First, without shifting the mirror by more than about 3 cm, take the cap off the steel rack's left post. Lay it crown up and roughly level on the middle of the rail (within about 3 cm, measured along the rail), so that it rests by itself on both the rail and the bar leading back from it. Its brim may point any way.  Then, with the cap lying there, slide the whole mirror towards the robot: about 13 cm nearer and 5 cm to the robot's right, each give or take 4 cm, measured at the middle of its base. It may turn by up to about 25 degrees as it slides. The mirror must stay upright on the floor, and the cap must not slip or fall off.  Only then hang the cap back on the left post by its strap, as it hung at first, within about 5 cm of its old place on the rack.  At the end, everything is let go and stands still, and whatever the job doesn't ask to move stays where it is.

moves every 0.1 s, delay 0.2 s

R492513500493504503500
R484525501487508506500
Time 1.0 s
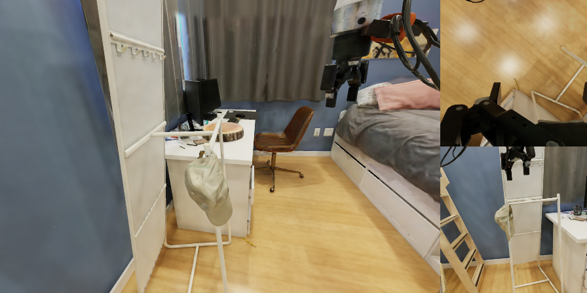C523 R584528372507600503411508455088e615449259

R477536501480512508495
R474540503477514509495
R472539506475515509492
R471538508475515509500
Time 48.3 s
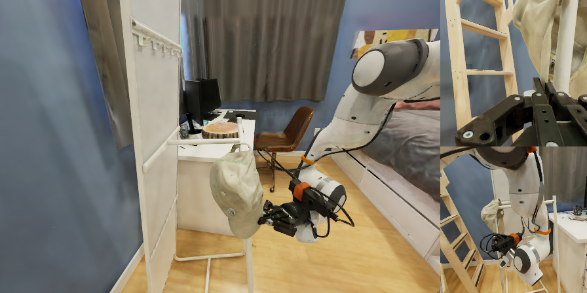C523 R526599343415470456457492590005e604506353

R498488487501496504495
R498487487501496504495
R498487486500496504495
R498486486500496503495
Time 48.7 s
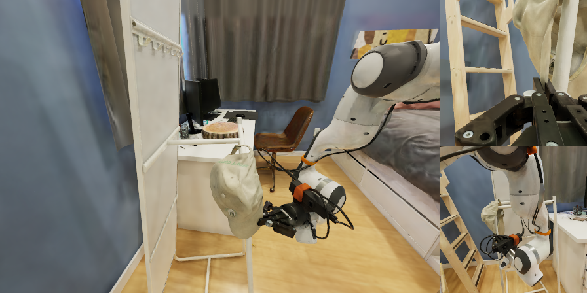C523 R526600343415470456457490590005e604507353

R499486487500496503495
R500487490500497503495
R501488493
R502491497
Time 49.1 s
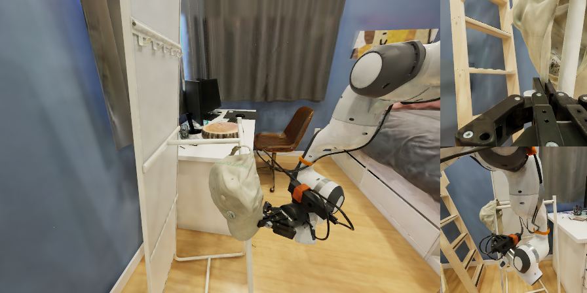C523 R525598340417469453454489588005e603507353

R502494499
R502495501
R501497501
R501498502
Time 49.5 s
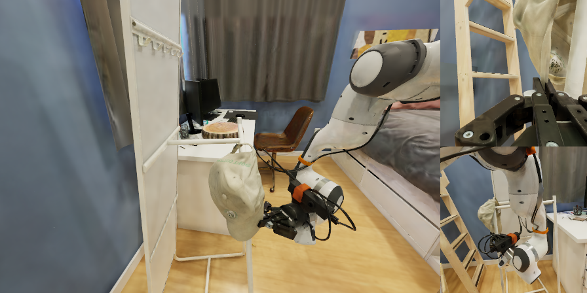C523 R525597339418468453454489588005e603506353

R501500501
R501502501
R501502501
R500502501
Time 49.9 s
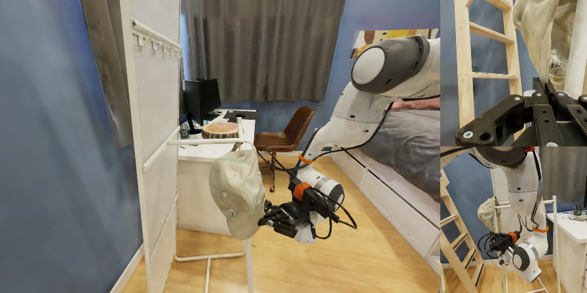C523 R525596339418468453454488588005e603505353

R499502501
R499503500
R499503500
R499503500
R501507499499499497495
R504511498498497494495
R505514499498497494495
R506517501498498495495
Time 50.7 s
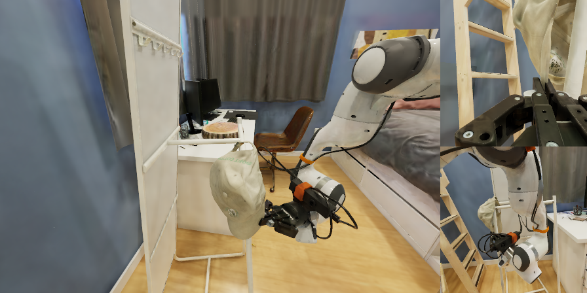C523 R526596339417469453454489588005e603505353

R505518503498498497495
R505520504498499498495
R506523505499499497495
R507524506500499496495
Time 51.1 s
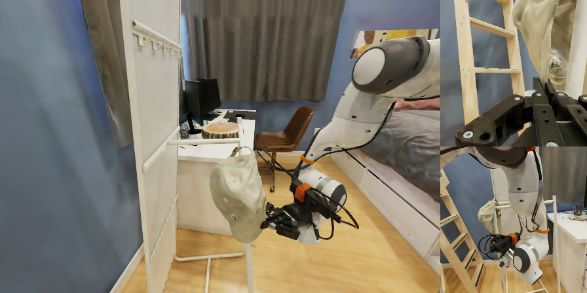C523 R527599339417471452453492588005e604505353

R507522507501498496495
R507519507501498496495
R506516506501498497495
R505516505501498496495
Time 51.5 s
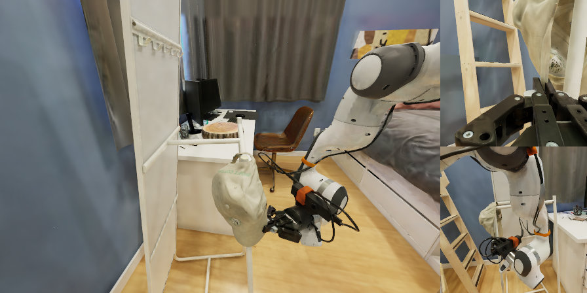C523 R529604340416474452453492588005e604507353

R505516504501498496495
R505516504501498496495
R504513503500498497495
R502511503
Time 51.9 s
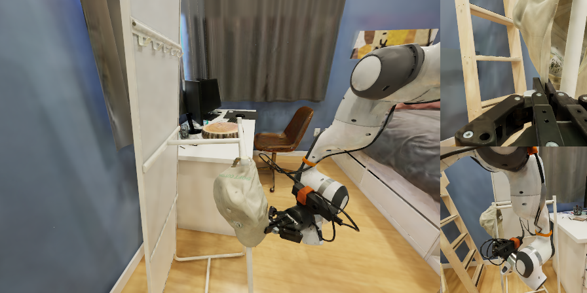C523 R530606341415477452453492588005e604507353

R501509502
R501508502
R501508501
R500508501
R500508501
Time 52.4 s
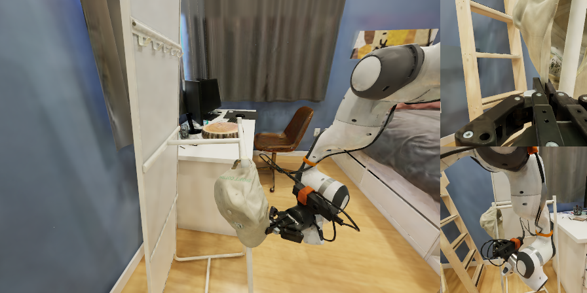C523 R531607342415479452452492588005e604508354

R499506500
R499503500
hold
R500498501
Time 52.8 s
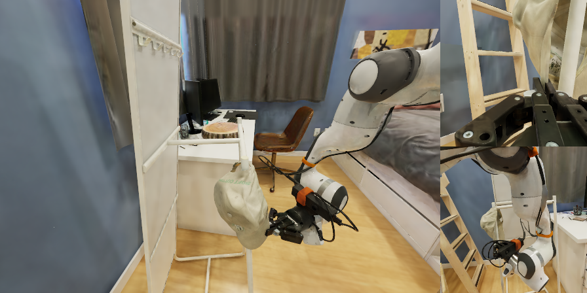C523 R531609342416480451451493587005e603509354

R501497501
R501497501
R500497501
R500497501
R500497501
R500497501
hold
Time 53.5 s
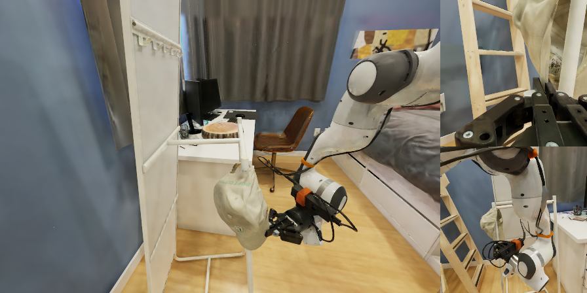C523 R531609342416479450451493587005e603510354

hold
hold
hold
R500499500500501500539
R500499500500501500539
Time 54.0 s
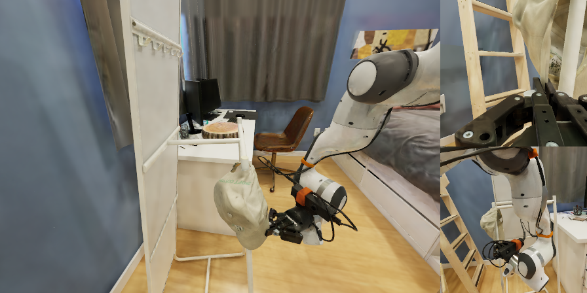C523 R531609342416479450451493587005e603510354

R500500500500501500537
R500500500501501500528
R500501500501501500520
R500501500501501500511
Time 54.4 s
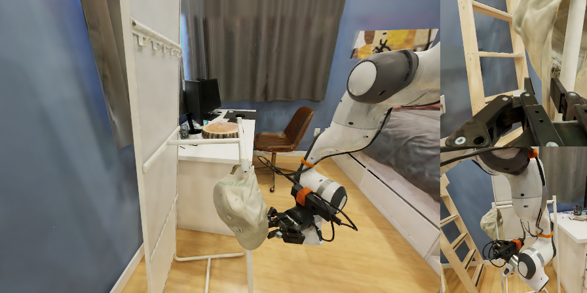C523 R531609342416479450451493587029e603510354

hold
hold
hold
hold
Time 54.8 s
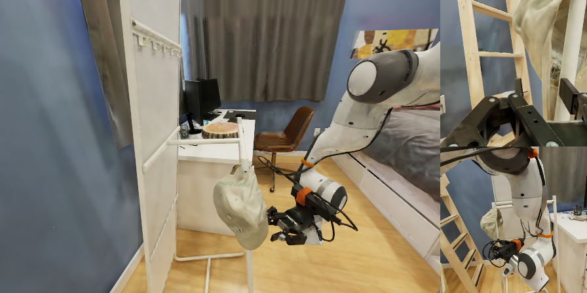C523 R531609342416479450451493587044e603510354

hold
hold
hold
hold
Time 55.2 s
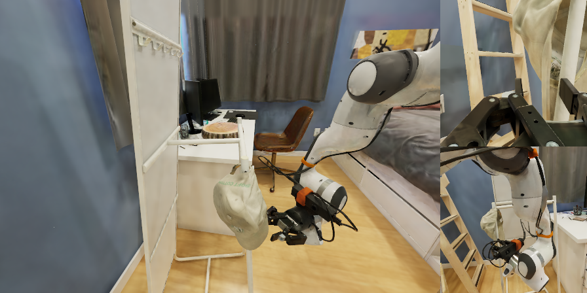C523 R531609342416479451451493587044e603510354

R512503507
R524506514
R533508519
R529506517
R527505514499497502500
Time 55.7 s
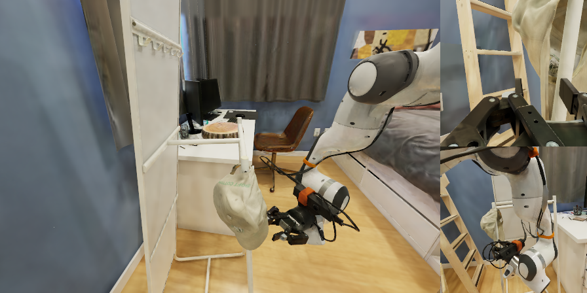C523 R535610345414481453453493588044e605510354

R523505511498496502500
R520506508498495502500
R518507507497495502500
R516507505497495502500
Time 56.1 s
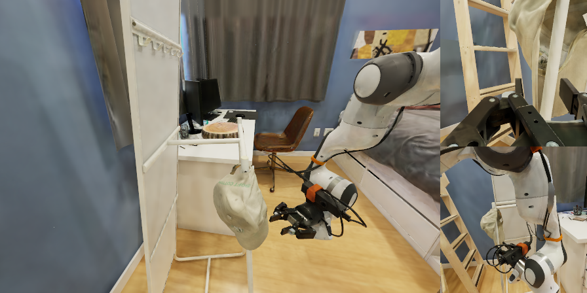C523 R542611349413482454455492589044e608510354

R515506504497495502500
R514506504497495502500
R514505504497495502500
R513505504497495502500
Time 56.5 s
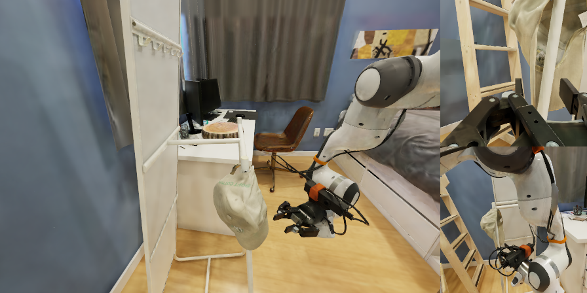C523 R545612351413482454455491589044e610511354

R512505503497495502500
R510505501497495502500
R508504500497495502500
R506504499497495502500
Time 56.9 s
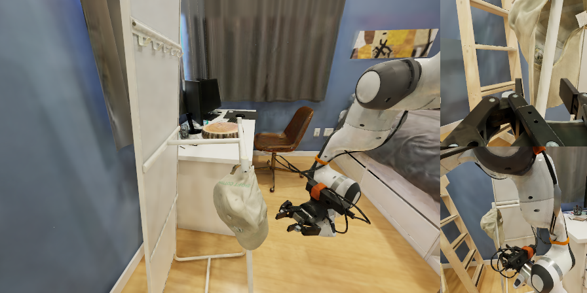C523 R547612353413482454455491589044e611513355

R506503498497495501500
R506503498497495501500
R504503499497497501500
R503502500498498501500
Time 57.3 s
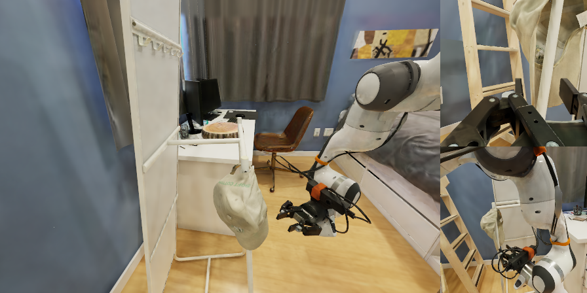C523 R548613352414481452453492588044e611514355

R502502500
R501501501
R499499501
R499498501
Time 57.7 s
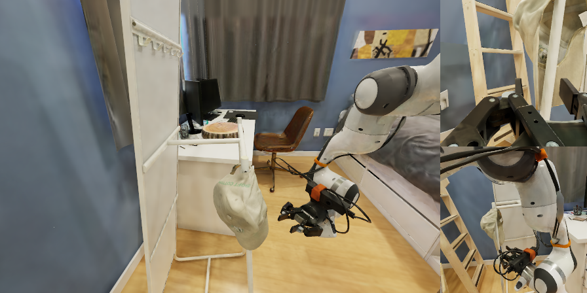C523 R549614352416479451451493587044e611516355

R499498500
R499498500
R499498499
R499498499
R499498499
R499498499
R499498499
R499498499
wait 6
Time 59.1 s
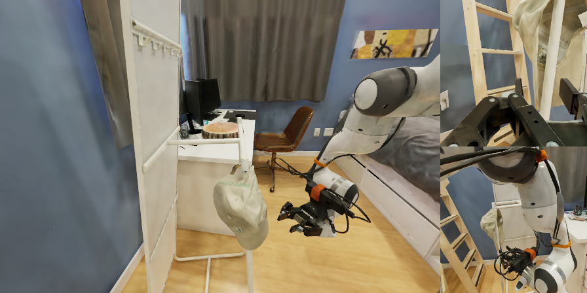C523 R549613352416479451451493587044e611516355

hold
hold
hold
hold
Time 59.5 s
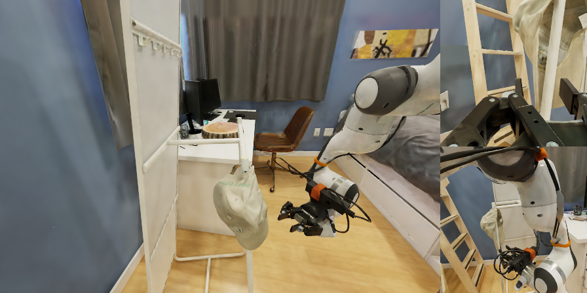C523 R549613352416479451451493587044e611516355

done
